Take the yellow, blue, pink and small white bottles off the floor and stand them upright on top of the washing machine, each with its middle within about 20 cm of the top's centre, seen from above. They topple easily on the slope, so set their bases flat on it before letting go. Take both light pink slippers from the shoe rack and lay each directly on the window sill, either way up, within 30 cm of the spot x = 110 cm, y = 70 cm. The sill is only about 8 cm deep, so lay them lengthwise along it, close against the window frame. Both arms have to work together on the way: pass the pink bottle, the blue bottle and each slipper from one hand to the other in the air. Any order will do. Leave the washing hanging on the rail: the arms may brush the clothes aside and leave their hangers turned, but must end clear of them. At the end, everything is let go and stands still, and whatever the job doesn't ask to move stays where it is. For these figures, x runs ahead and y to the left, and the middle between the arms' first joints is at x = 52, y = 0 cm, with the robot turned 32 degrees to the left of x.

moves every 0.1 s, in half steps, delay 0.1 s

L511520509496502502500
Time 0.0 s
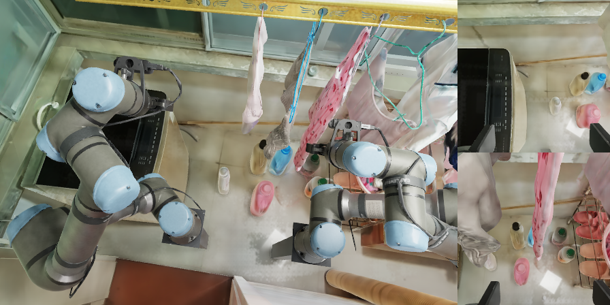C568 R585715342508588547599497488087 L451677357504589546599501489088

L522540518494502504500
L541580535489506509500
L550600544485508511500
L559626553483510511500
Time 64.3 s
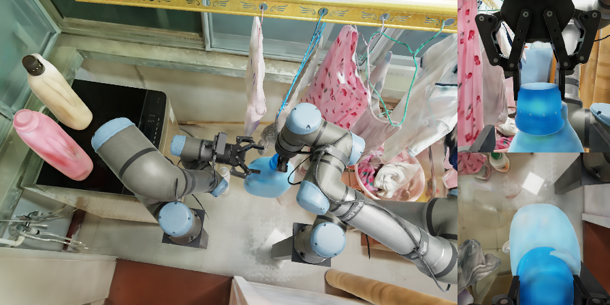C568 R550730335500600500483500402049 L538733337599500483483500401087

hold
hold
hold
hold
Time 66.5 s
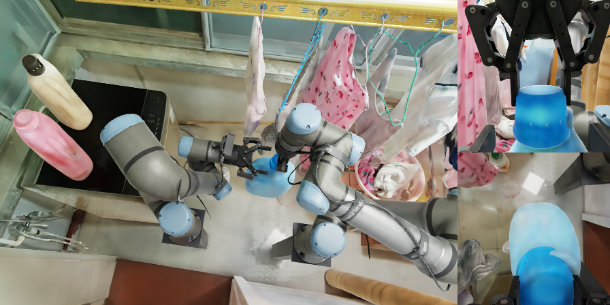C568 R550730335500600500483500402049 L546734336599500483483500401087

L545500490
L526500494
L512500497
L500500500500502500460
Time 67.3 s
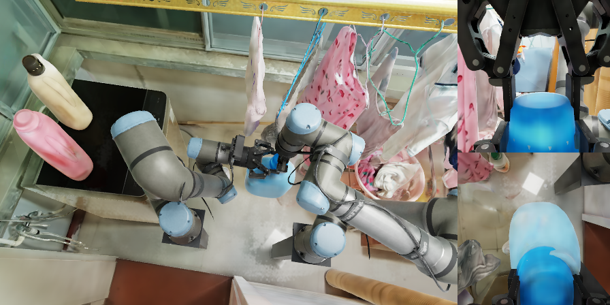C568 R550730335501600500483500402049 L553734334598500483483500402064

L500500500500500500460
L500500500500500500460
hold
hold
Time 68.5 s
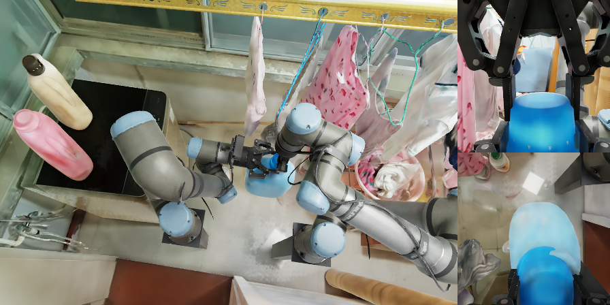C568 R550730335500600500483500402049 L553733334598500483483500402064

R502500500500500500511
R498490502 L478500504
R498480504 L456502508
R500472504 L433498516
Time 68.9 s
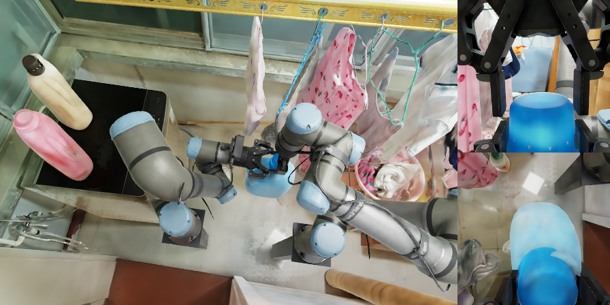C568 R550730335500600500483500402067 L552733334598500482482500402064

R500470504 L429494520498498500490
R500470504 L409482542494488499490
R500470506 L395474559488480499490
R502482504 L376466583486466497490
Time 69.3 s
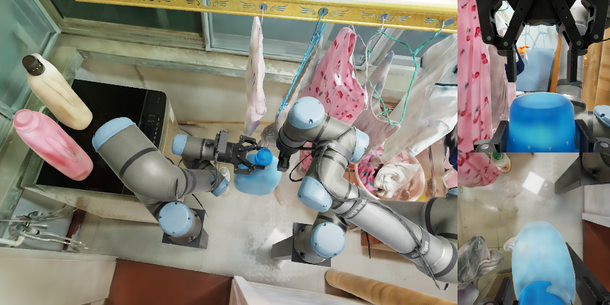C568 R550725336500600500483500402067 L540732338599500484484499401064

R502492502 L371464589486460497490
L368466597490448497490
L368468597492444497490
L370470601498438496490
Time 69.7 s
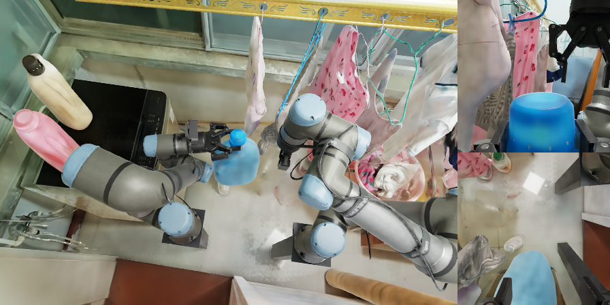C568 R550722336500600500483500402067 L514726356599498513513490401064

L372470603500436496490
L374468605506436498490
L374468605508436497490
L370470603510436497490
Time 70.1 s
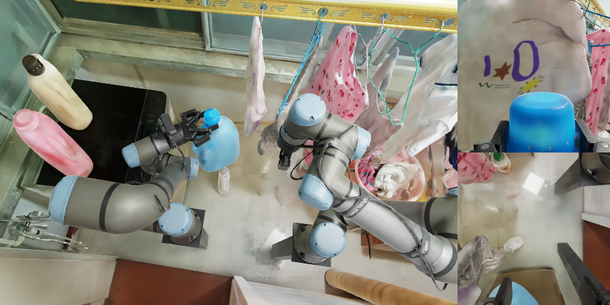C568 R550722336500600500483500402067 L494721372589496546545489412064

L368470599510434499490
L363470596510434499490
L363470594510436501490
L359470590508436501490
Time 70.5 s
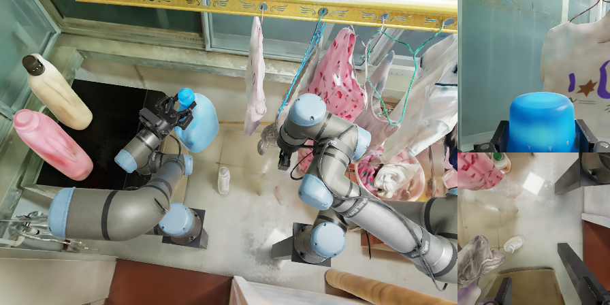C568 R550722336500600500483500402067 L467715392559491580580494440064

L357470588508436503490
L354472582506436503490
L354472580506436503490
L354472574504436504490
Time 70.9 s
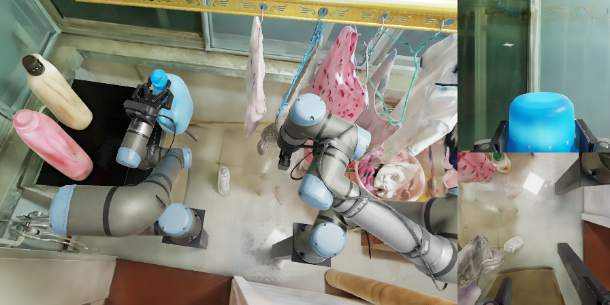C568 R550722336500600500483500402067 L441710408523488596597497476064

L353474572502434504490
L357476566500434504490
L361478562500434504490
L366482555498436504490
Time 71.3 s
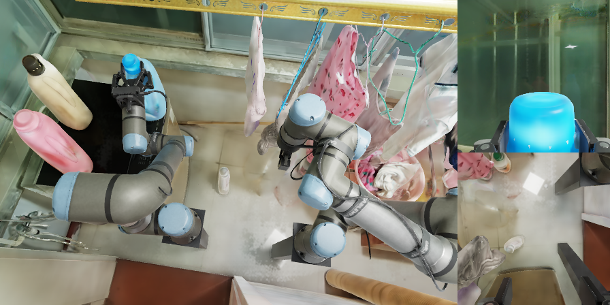C568 R550722336500600500483500402067 L415706421483486598598499517064

L370486549496436504490
L377492540494436502490
L381498536494436502490
L388516529494436500490
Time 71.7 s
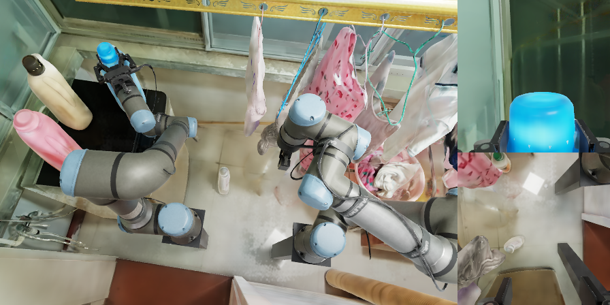C568 R550722336500600500483500402067 L394703428450487586586502551064

L394532525494436500490
L421556517494452500490
L447568510496468500490
L476570502498488500490
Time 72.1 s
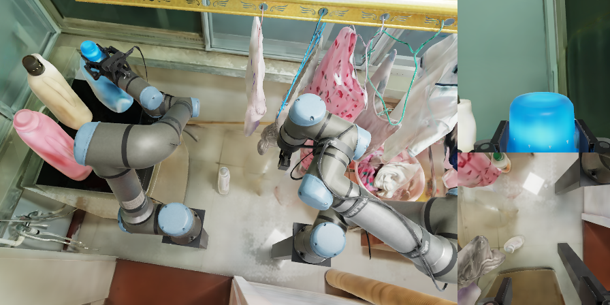C568 R550722336500600500483500402067 L374710433420490560560505580064

L490562501500498500490
L498536500
L500518500
hold
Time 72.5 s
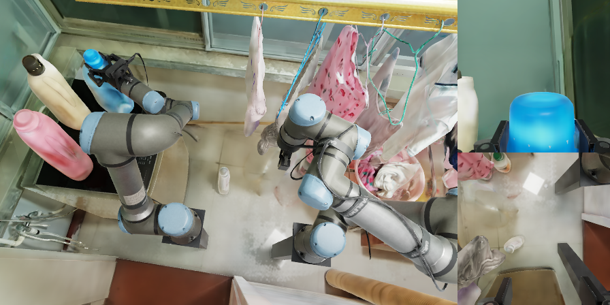C568 R550722336500600500483500402067 L372719434419490558558505582064

hold
hold
hold
hold
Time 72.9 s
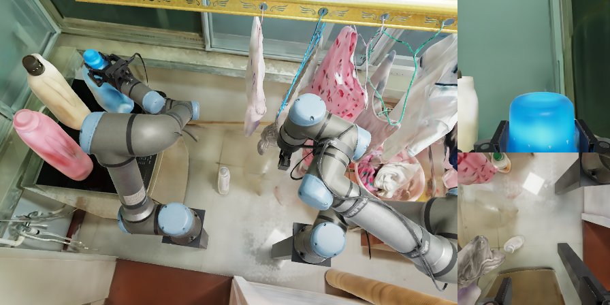C568 R550722336500600500483500402067 L372719433419490558558505582064

hold
L500502500
L500504500
L500506500
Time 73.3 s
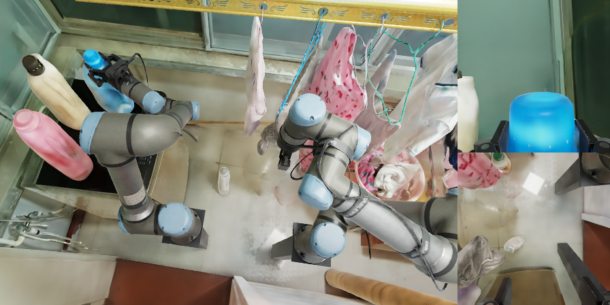C568 R550722336500600500483500402067 L372719433419490558558505582064

L500506502
L498506502
L498506502
L498506500
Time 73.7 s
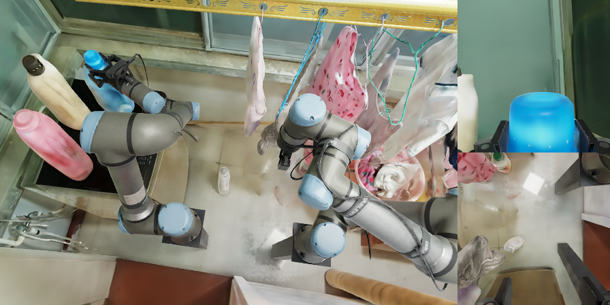C568 R550722336500600500483500402067 L372720433419490558558505582064

hold
L500504500
L500504500
L500506500
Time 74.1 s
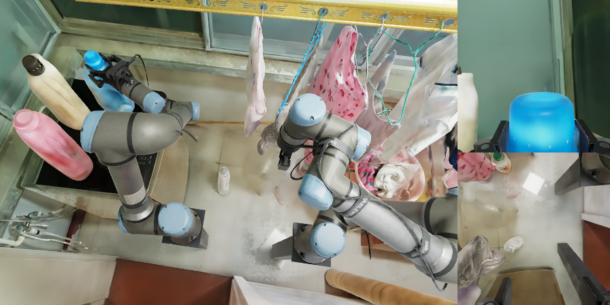C568 R550722336500600500483500402067 L372721433419490558558505582064

L500506502
L498508502
L498508502
L498506500
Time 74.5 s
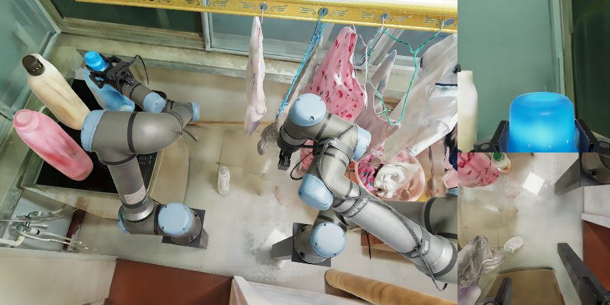C568 R550722336500600500483500402067 L372722434419490558558505582064

L500504500
L500504500
L500506500
L498506500
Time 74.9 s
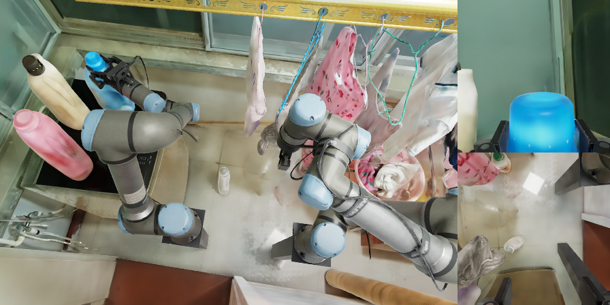C568 R550722336500600500483500402067 L372723434419490558558505582064

L498506500
L498504500
L500504500
L500506500
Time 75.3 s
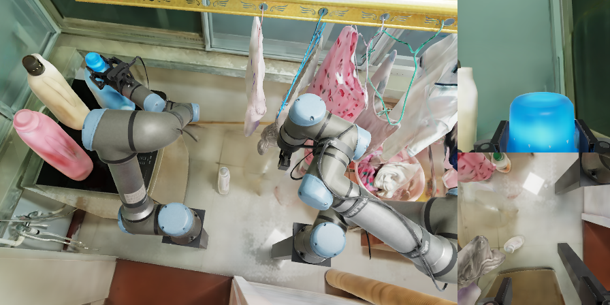C568 R550722336500600500483500402067 L372724434419490558558505582064

L500506500
L498506502
L500500500
hold
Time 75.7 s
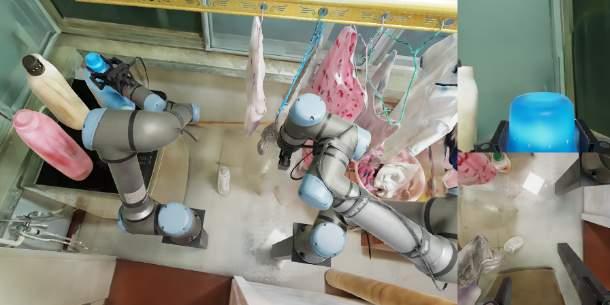C568 R550722336500600500483500402067 L372724433419490558558505582064

L500498500
hold
hold
hold
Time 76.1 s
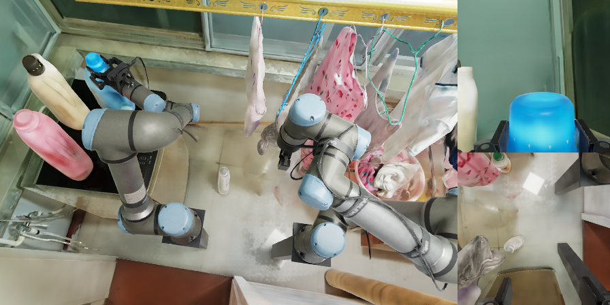C568 R550722336500600500483500402067 L372724433419490558558505582064

hold
hold
hold
hold
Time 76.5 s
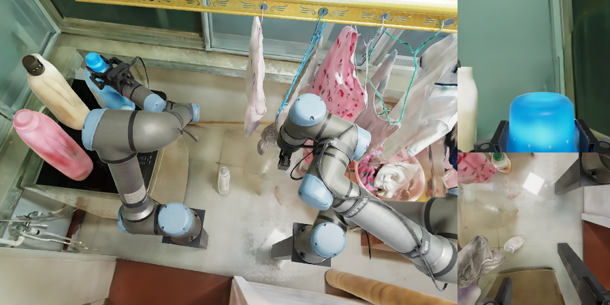C568 R550722336500600500483500402067 L372724433419490558558505582064

hold
hold
hold
hold
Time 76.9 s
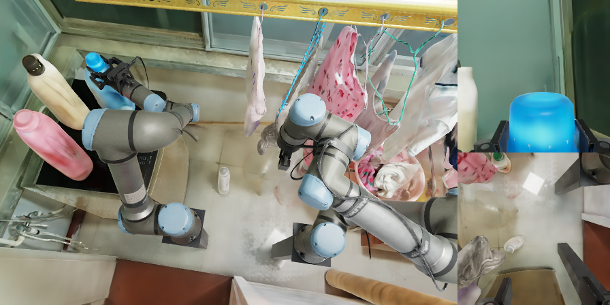C568 R550722336500600500483500402067 L372724433419490558558505582064

hold
hold
hold
hold
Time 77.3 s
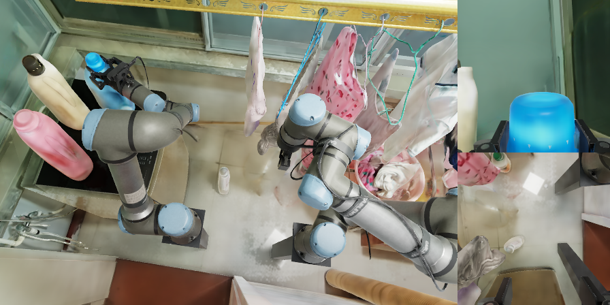C568 R550722336500600500483500402067 L372724433419490558558505582064

hold
hold
hold
hold
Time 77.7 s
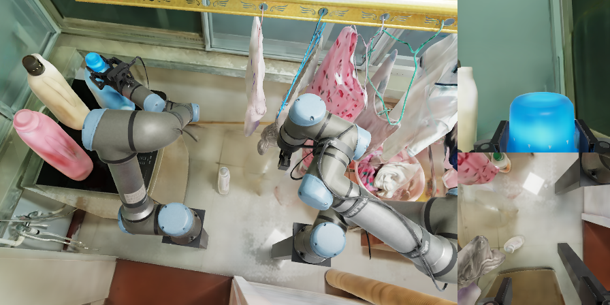C568 R550722336500600500483500402067 L372724433419490558558505582064

hold
hold
hold
hold
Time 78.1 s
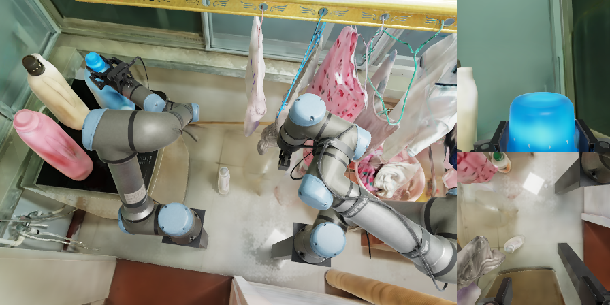C568 R550722336500600500483500402067 L372724433419490558558505582064

hold
hold
hold
hold
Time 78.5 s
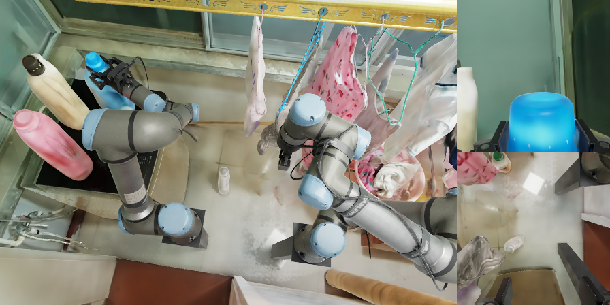C568 R550722336500600500483500402067 L372724433419490558558505582064

hold
hold
hold
hold
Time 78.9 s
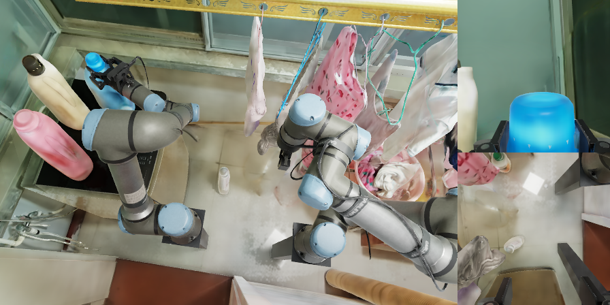C568 R550722336500600500483500402067 L372724433419490558558505582064

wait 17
L502500498502500500524
L502500498502500500524
L502500500500500500524
L500504500498500500519
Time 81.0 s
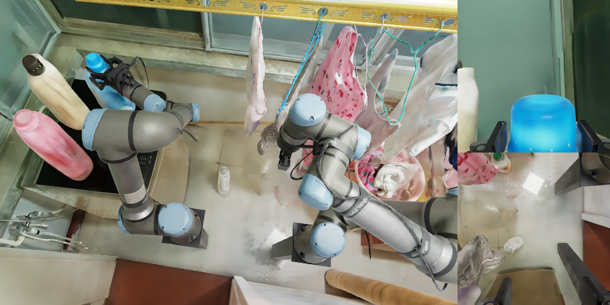C568 R550722336500600500483500402067 L372723433419489558558504582069

L519504486500500500505
L540506471
L563510459
L568512454498502500500
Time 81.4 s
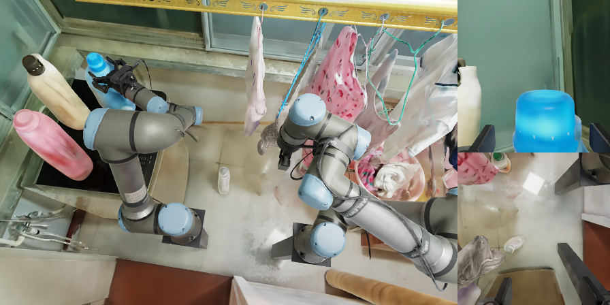C568 R550722336500600500483500402067 L375724431419490558558504582088

L587542461490510503500
L600568470482520503500
L611604487472530506500
L610618497466536505500
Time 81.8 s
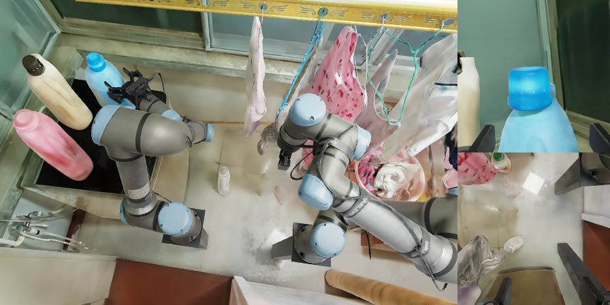C568 R550722336500600500483500402067 L392733424424493564564511576088

L609630505462540507500
L605632507462540505500
L603636507462540505500
L601636506462540503500
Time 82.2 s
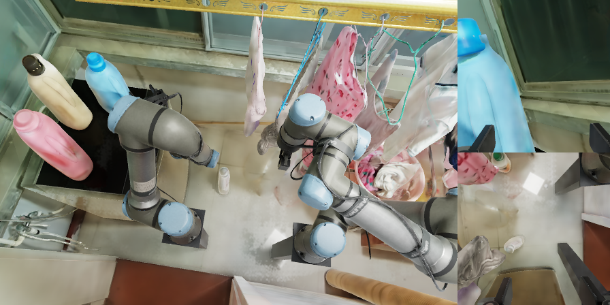C568 R550722336500600500483500402067 L411755424442507581579529554088

L600640502460540503500
L598640500458538501500
L598642496458538501500
L596640494458536501500
